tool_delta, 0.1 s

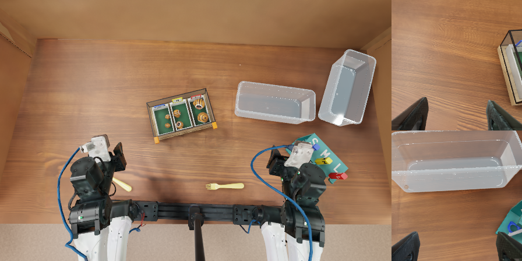R 296 663 69, 15 63 76, 98 0 -19, 62. L -282 674 84, -13 64 76, 99 0 17, 50. Camera 862, 0 98 20, 100 0 0

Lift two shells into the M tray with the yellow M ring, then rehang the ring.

done
